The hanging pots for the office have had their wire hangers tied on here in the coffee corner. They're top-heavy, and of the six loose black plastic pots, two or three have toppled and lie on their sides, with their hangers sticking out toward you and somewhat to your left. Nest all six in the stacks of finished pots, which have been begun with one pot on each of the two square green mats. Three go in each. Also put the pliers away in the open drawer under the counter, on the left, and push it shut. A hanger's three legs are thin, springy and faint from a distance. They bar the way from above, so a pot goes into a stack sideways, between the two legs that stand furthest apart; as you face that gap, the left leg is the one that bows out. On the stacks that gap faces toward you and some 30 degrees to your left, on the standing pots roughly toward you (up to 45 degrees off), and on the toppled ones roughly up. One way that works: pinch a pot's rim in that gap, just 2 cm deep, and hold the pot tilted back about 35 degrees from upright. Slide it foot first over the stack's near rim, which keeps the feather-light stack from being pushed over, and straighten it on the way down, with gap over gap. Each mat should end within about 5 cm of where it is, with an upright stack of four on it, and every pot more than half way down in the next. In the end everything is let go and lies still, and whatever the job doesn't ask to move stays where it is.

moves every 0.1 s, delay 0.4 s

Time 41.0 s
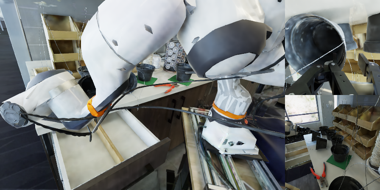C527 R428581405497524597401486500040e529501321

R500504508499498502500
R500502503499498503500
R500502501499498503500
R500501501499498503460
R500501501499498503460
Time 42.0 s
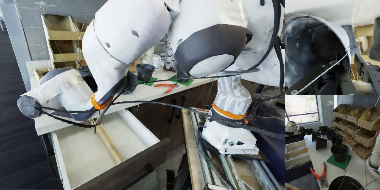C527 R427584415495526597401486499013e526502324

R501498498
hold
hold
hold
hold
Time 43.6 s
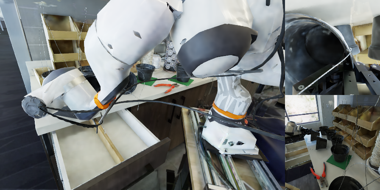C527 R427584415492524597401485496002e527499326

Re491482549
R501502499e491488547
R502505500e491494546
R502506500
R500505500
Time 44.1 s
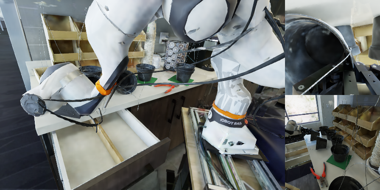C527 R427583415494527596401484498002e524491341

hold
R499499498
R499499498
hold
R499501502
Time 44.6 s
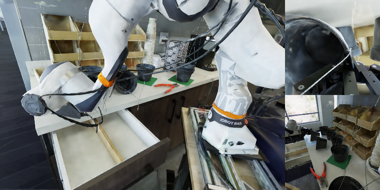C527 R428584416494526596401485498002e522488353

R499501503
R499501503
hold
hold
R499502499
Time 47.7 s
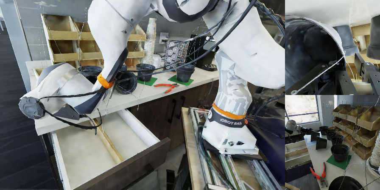C527 R426581408494526596402479499028e523488351

R494477493498490458500
R502486497498487452512
R506489497499485449512
R508489495499484448510
R509487495499483448500
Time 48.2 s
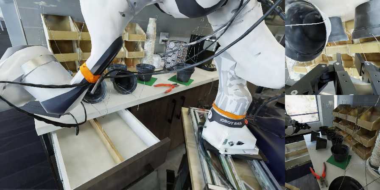C527 R420568395496529596400496497028e524486348

R511486496500482448500
R512486497501481447500
R513486498501481447500
R513487498502480448500
R513487498502480448500
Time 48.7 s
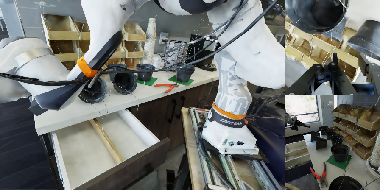C527 R420565393496532595420556478040e525484349

R513487498502479448500
R513488499502479448500
R513488499502479449500
R512489500503479449500
R512489500503478449500
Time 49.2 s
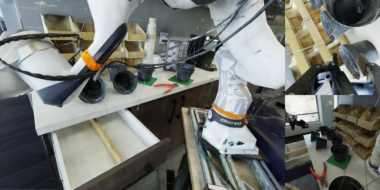C527 R423563392495533594478592467040e527480350

R511490501503478449500
R511491501502478449500
R510491502502478450500
R509492502502477450500
R508493502502477450500
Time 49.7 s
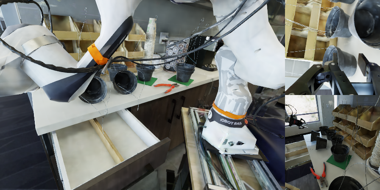C527 R426561391494533594546585473040e530477352

R508494502503477450500
R508494503503476451500
R508494503503476451500
R508495504503476451500
R508495505503476451500
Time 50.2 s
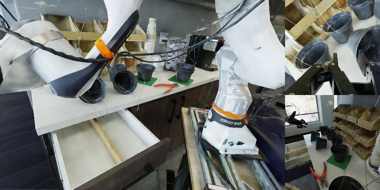C527 R428559391493534594592538493040e532473353

R508495505503476451500
R508496506504476451500
R508496506504476451500
R508497507504475451500
R508498508504475451500
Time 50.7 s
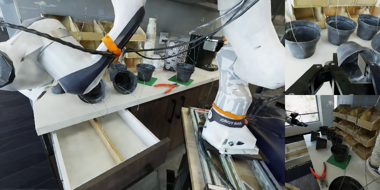C527 R431559392490535593595475519040e534470355

R508498509505475452500
R508499510505475452500
R509500510505475452500
R509502511505475452500
R510503512506475452500
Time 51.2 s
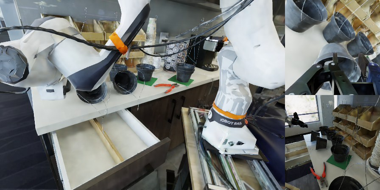C527 R433560396487536592547420538040e537467358

R510505513505476455500
R510507512505478459500
R510510511504481467500
R509511509503484473500
R507507505501489483500
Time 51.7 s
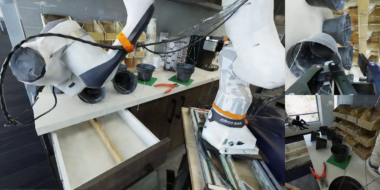C527 R435562400485538591488408536040e539466360

R505502502500493490500
R502498499499495495500
R501496498498496498500
R501496499498496499500
R501496499498497500500
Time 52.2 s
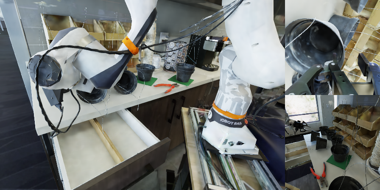C527 R438567404484538591454416528040e539465362

R502496500498497500500
R502496500
R502498500
hold
hold
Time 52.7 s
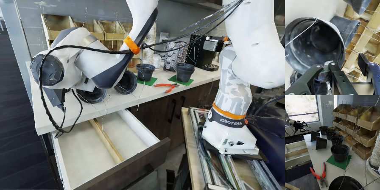C527 R438566403482540590452417527040e540464362

R499502500
R498502500
R498501500
R498501500
R498501500
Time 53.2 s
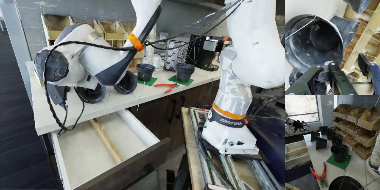C527 R439566403481541589452417527040e542463363

R498501500
R498501500
R498501500
R498501500
R498501500
R498501500
R498501500
R498501500
R498501500
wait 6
R500505506501497498500
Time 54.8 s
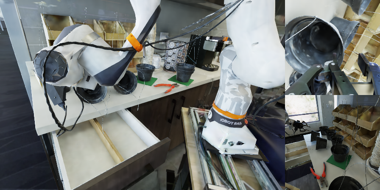C527 R438566403481541589452417528040e541463363

R499510512502492495500
R497515519502492495500
R498517525502492495500
R499515523501495496500
R499511519500497497500
R500507511499498497500
R500504505
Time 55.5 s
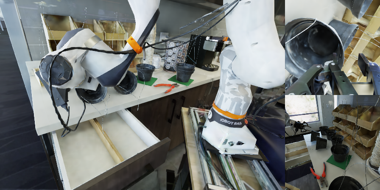C527 R436569407477539589449417523040e540464364

R500502502
hold
R500501501500498498460
R500501501500498498460
R500501501499498498463
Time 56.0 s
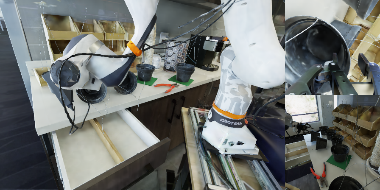C527 R436572412477539589447418522040e539465366

R501501501499498499473
R501500501500499499483
R502499500500500499493
R503500499
R503500499
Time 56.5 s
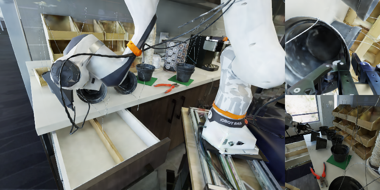C527 R435572412476540589446419522007e539465366

R503500499
R503500499
R503500499
R503500499
R503500499
R503500499
R503500499
R502501499
R502501499
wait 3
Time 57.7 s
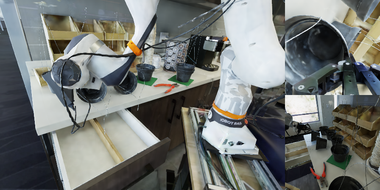C527 R435572413476539589445419521002e539465366

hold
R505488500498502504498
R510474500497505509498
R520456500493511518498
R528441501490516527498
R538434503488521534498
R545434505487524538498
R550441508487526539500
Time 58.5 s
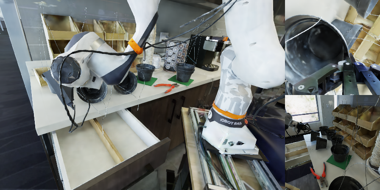C527 R438569412478541588452417527002e544462366

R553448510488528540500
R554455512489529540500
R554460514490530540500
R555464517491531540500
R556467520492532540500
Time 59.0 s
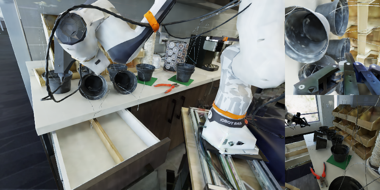C527 R452549413486548587504413549000e561452365

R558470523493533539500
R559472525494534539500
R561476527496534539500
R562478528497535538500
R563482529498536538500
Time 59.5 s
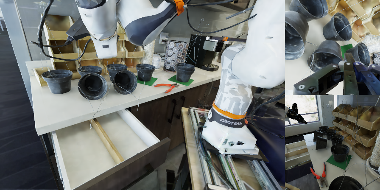C527 R472538418495554584562436545000e580446364

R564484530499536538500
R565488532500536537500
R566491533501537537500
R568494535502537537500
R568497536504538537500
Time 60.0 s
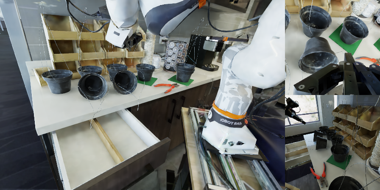C527 R496534428507559580598480506000e600445362

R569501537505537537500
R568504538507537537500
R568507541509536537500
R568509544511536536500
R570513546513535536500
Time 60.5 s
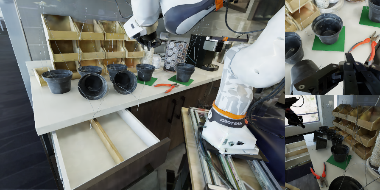C527 R522536440520563575588523458000e615448358

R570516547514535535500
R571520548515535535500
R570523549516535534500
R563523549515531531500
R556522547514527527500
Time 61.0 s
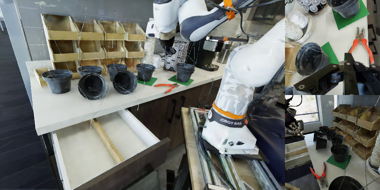C527 R549543454529564571541559430000e624452352

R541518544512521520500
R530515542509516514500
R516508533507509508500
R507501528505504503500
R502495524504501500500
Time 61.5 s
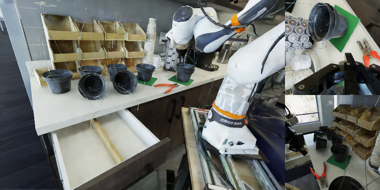C527 R572553466532565569490575435000e624452349

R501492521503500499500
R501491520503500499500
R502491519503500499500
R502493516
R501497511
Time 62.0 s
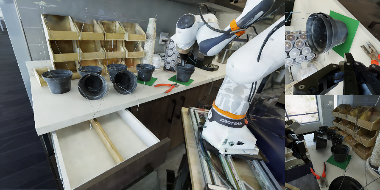C527 R574557469533565569481576437000e620451352

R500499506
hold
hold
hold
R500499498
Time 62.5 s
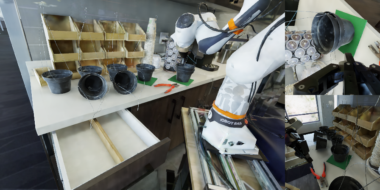C527 R575554474533563570482577439000e619450354

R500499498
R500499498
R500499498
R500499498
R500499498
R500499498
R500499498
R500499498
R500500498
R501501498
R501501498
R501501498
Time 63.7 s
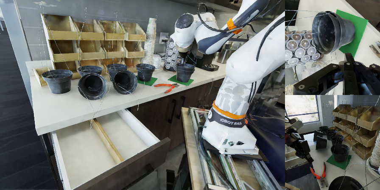C527 R575554475533563570482578439000e618449354

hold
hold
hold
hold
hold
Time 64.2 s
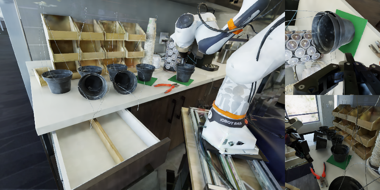C527 R575555474533563570482577439000e618449354

R488500494499496496540
R475500488498492493540
R455497478496484483537
R440495470494477476528
R433493465493472468519
R431493463492469464509
R434494463492469461500
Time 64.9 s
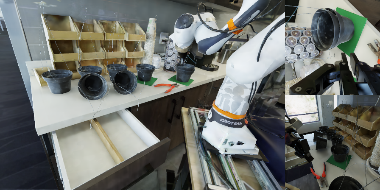C527 R570554472531562572490578438021e618449354

R435494464492469460500
R434494466493469458500
R432494467493469458500
R430496467494470457500
R429497466494470456500
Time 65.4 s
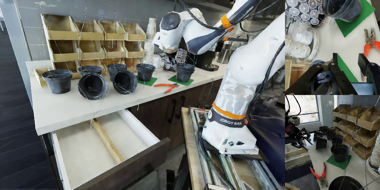C527 R546551459524556579547565440040e614448357

R429499465495471456500
R428501463495471455500
R428503463496472455500
R427505462497472455500
R427507462498473455500
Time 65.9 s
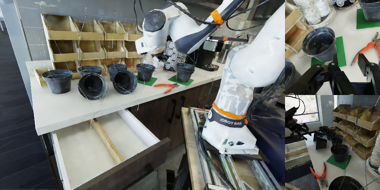C527 R522547447516550585591525468040e605446361

R427509461499473455500
R427511461499473454500
R427513460500474454500
R428515461501474454500
R429517461502474454500
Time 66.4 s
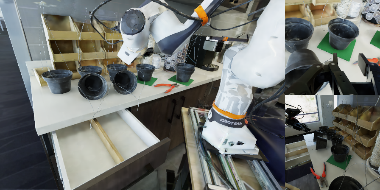C527 R498546435506545589596472507040e589445364

R429520462503474454500
R429521464504474454500
R430523466505474454500
R430524468507473454500
R433528471508473455500
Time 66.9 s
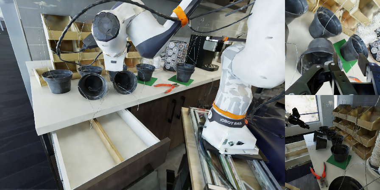C527 R474548423497542590559427536040e572448365

R435531473508473455500
R443534478508475458500
R450535481508477461500
R462536487507481468500
R472537491506484474500
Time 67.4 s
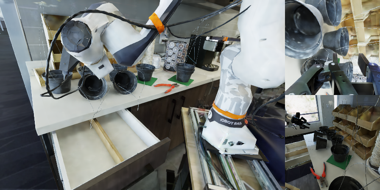C527 R452553414487541590497409541040e556454364

R481530492503490483500
R486522492501494490500
R489515492500496494500
R490511492499497496500
R491510492499498497500
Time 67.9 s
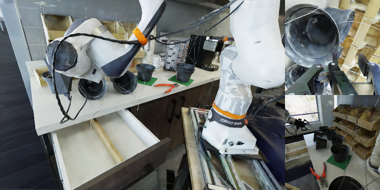C527 R441562412482539590455415527040e546460364

R491511492
R493510493
R495508494
R497505496
R499502498
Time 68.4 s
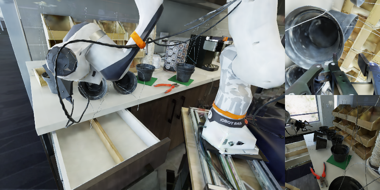C527 R440564411481539590451417526040e543462364

hold
R503498501
R503498501
R503499500
R503499500
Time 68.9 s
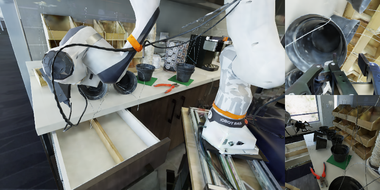C527 R438566410481540590450418526040e541463364

R503499499
R503499499
R503498500
R502498500
R502498501
R502498501
R502498500
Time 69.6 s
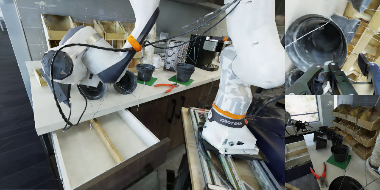C527 R438567410481540590450418526040e541463364

R502498500
R502498500
R502498500
R502499500
R502500500
R502501500
R502501500
R499504510499501501500
R496506521
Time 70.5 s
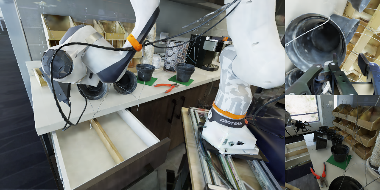C527 R438566410481540590450418526040e542463364

R493510530498502502500
R489514534498501502500
R486517530498500502500
R484517525498498502500
R482515517499497502500
R482513511499497502500
R482511507499497502500
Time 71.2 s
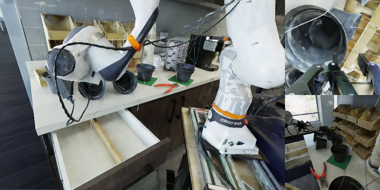C527 R440567419485540590451418529040e541463366

R482510504499497502500
R483509504499497502460
R483509504499497502460
R484509504499497502463
R486508505499498502473
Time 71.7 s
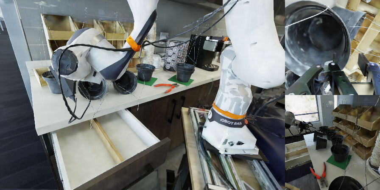C527 R440569422485541590451418529040e540464367

R491507504500499502483
R495504501500500502492
R498501499
R500501497
R501501497
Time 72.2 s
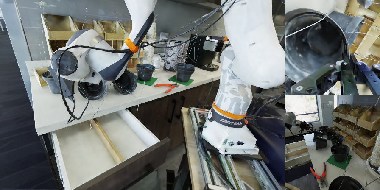C527 R436570423483541590451418528002e539465368

R502501498
R502501499
R503501499
R503501499
R503501499
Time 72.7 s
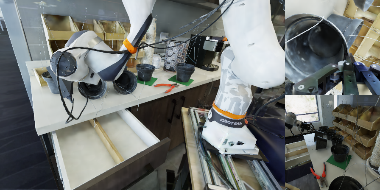C527 R435571423482541590452417528002e538466368

R503501499
R503501499
R503501499
R503501500
R503501500
R503501500
R503501500
R510490493498502503498
R517479487496504507498
R530463474491510516498
R542447465486515524498
R550435464483521532498
R557430467482524536498
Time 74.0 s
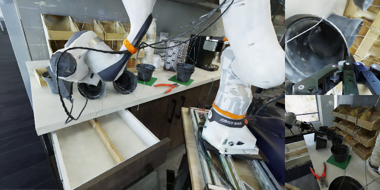C527 R436570422482541590455416529001e541464368

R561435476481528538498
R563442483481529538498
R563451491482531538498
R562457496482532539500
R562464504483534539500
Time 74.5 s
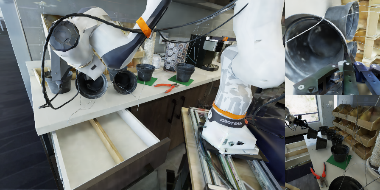C527 R449555409487552584498415553001e556454365

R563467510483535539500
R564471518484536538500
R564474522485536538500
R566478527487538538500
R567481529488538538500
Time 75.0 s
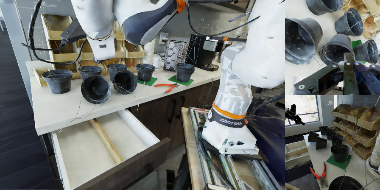C527 R471542408495562578557438554000e581446363

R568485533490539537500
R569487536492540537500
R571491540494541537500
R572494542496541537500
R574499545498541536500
